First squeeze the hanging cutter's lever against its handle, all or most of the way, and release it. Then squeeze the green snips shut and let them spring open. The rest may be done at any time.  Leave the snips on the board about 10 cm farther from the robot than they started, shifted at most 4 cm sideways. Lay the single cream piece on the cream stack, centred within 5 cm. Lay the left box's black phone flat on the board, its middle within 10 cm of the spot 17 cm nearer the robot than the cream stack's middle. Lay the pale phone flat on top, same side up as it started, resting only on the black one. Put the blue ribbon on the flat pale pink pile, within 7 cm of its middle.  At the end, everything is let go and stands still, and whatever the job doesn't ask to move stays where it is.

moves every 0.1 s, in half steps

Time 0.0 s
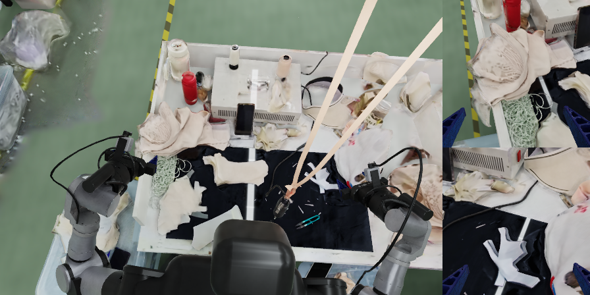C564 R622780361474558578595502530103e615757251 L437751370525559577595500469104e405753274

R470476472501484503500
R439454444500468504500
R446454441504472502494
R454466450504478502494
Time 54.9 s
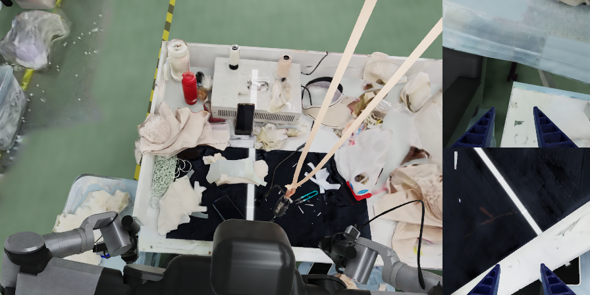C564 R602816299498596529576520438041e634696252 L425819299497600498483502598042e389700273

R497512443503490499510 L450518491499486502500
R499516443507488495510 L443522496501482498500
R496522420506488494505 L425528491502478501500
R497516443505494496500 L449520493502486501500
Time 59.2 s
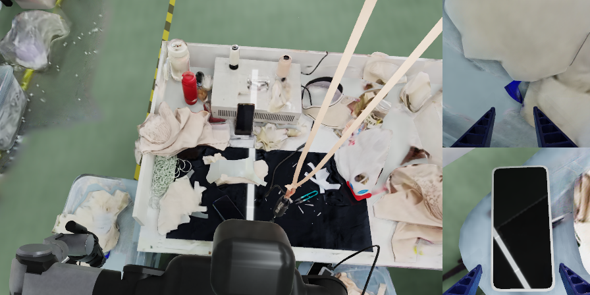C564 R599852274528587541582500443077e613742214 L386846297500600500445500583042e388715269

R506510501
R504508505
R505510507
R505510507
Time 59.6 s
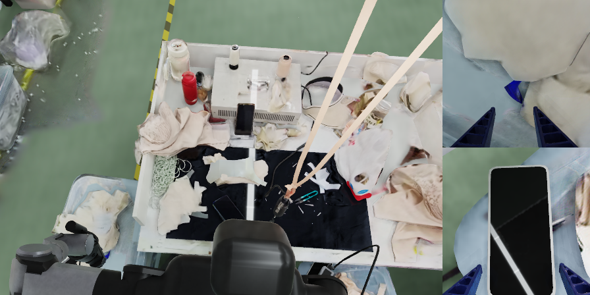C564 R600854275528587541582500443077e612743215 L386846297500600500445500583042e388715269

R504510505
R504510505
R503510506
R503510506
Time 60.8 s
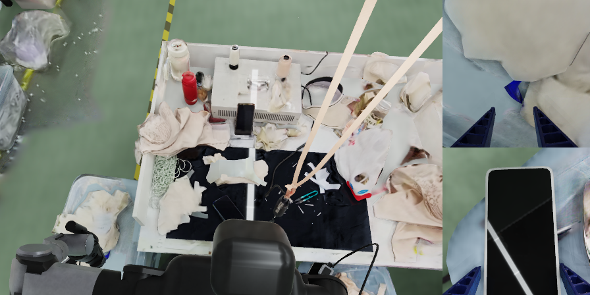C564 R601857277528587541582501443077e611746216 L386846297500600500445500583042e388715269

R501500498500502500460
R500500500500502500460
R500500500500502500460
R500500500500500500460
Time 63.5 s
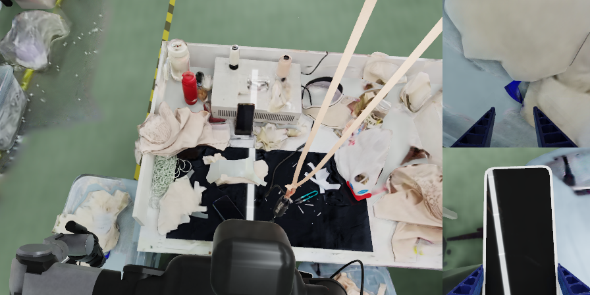C564 R582842259503583555598508483070e611725202 L386846297500600500445500583042e388715269

R451460480509468505490
R443454480508464507490
R442452493508466507490
R442450507507464508490
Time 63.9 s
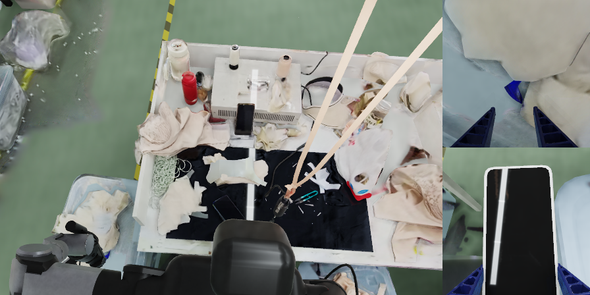C564 R571832257485579559599512509070e613718202 L386846297500600500445500583042e388715269

R440450518509464509490
R442450532509464509490e530482528
R439452540506464510490
R446458553504468509490
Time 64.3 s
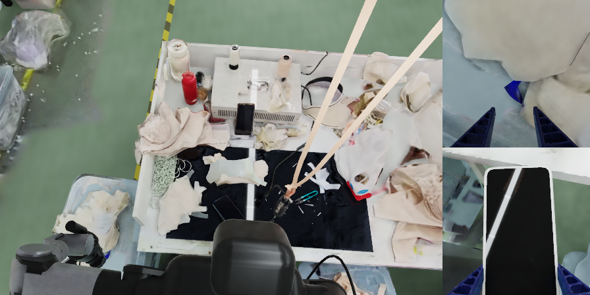C564 R559823264465575556592517535070e620715210 L386846297500600500445500583042e388715269

R450466555502470508490
R458474548502476508490
R461478551501478507490
R459482555497476505490
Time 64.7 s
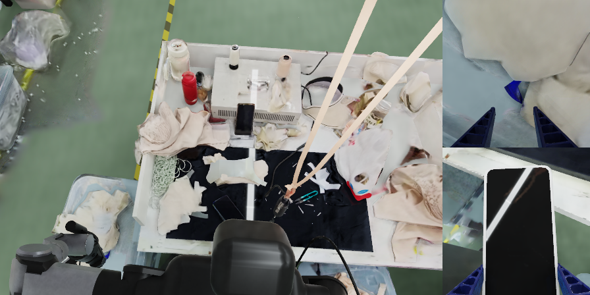C564 R551819274452574548584521551070e629718225 L386846297500600500445500583042e388715269

R455480562497474505490
R473488537500484504490
R473490540499488502490
R467496548493484501490
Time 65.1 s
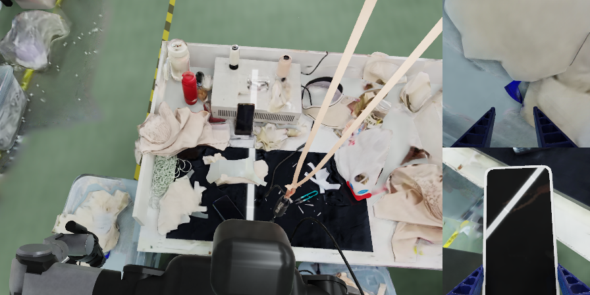C564 R545817283446574539576524560070e633722241 L386846297500600500445500583042e388715269

R458488568497480501490
R473492545500488500490
R473492545500490500490
R469496552495490497490
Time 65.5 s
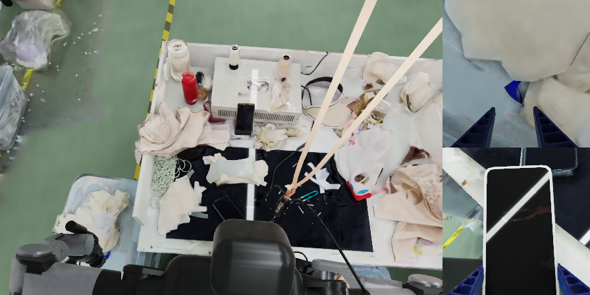C564 R539815293443576532571525566070e632726256 L386846297500600500445500583042e388715269

R462492570498488495490
R473496545499492497490e486522547
R475496546501496494490e483530536
R472498555500500491490
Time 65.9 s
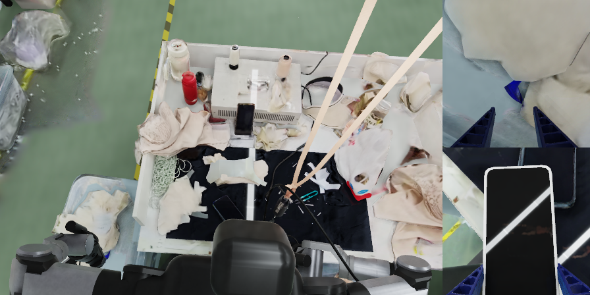C564 R533815303445579528569523569070e629731268 L386846297500600500445500583042e388715269

R460488569503500490490
R475494546502500492490
R471492545505504491490
R469498553504508484490
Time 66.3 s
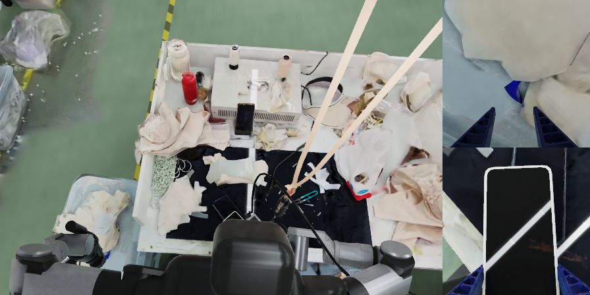C564 R528814313453583531572516567070e621739279 L386846297500600500445500583042e388715269

R458490564506508485490
R473494545504506489490
R478504536505506491490
R480516532504508489490
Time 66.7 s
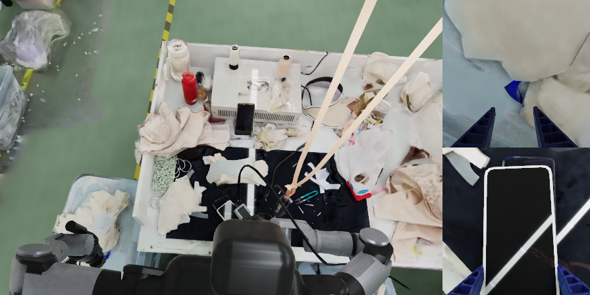C564 R522814323462585536577507564070e611746288 L386846297500600500445500583042e388715269

R480518528504508489490
R484514521505506491490e461528513
R489512517504504493490e471522507
R491510513500504496490
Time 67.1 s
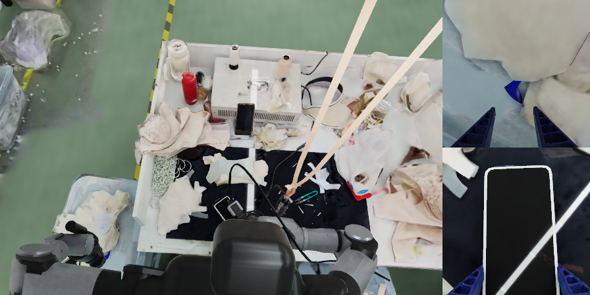C564 R519817327469586540580501561070e603750292 L386846297500600500445500583042e388715269

R494506511
R497506505
R497510501
R497510501
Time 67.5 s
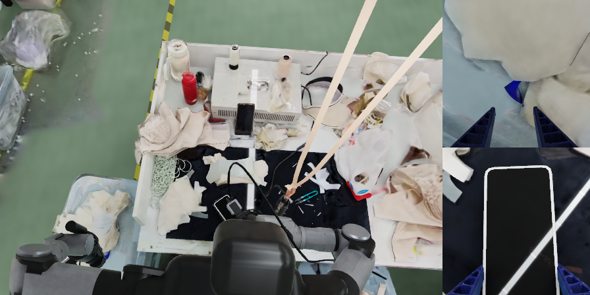C564 R519818328470586540580500560070e602751292 L386846297500600500445500583042e388715269

R499512497
R499514497
R499512497
R497506496
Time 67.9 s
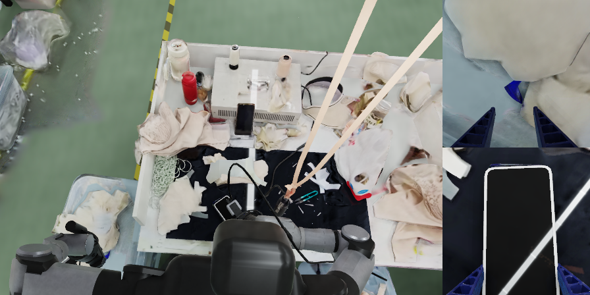C564 R519820328470586540580500560070e602752292 L386846297500600500445500583042e388715269

R496502498
hold
hold
hold
R499502497501500498523
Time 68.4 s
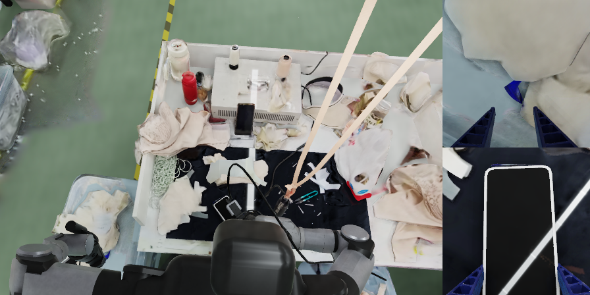C564 R519820328470586540580500560071e602752292 L386846297500600500445500583042e388715269

R500500500501500498523
R500500500500500500519
hold
hold
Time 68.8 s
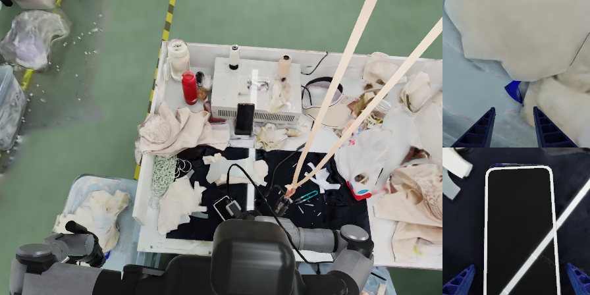C564 R519820328470586540580500560091e601752292 L386846297500600500445500583042e388715269

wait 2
R505462496
R507424492
R505392491
R508384486
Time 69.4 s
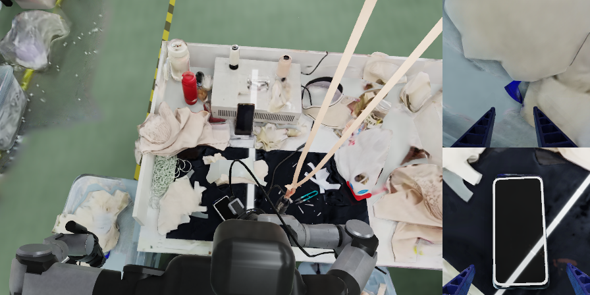C564 R521805325471587540580500559091e603747295 L386846297500600500445500583042e388715269

R504426493e502484513
R497474501e498502499
hold
hold
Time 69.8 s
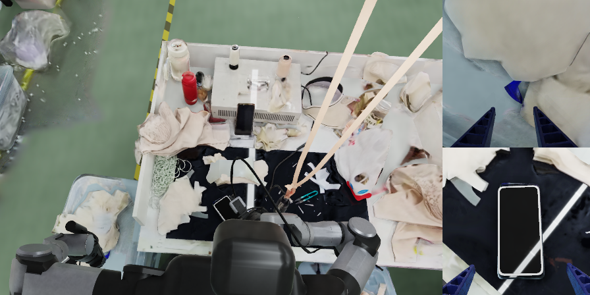C564 R521799325470586541580500560091e603746296 L386846297500600500445500583042e388715269

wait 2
L501504498
L502506496
L503508495
L501506494
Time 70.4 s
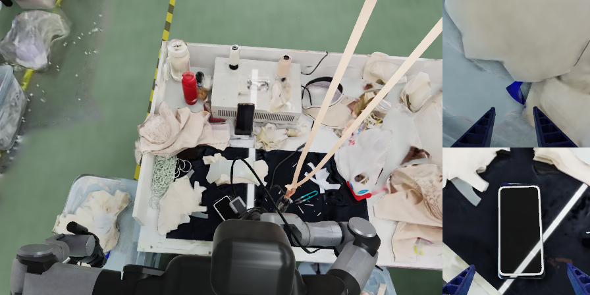C564 R521799325470586541580500560091e603746296 L386847297500600500445500583042e388716269

L501506494
L501508494
L502510492
L501506494
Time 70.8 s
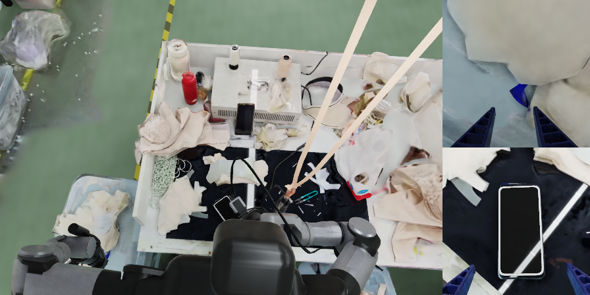C564 R521799325470586541580500560091e603746296 L387849296500600500445500583042e388717269

L500506496
L501510498
L501512498
L498508499
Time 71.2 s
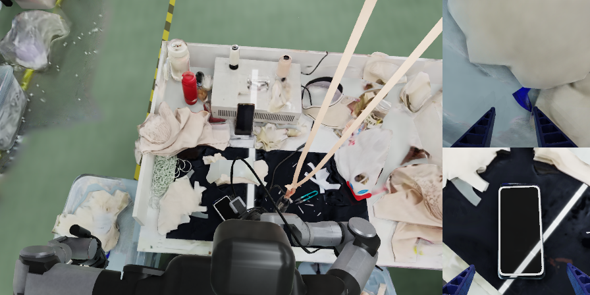C564 R521799325470586541580500560091e603746296 L387850295500600499445501583042e388719269

L497506501
L499508502
L500510500
L499508502
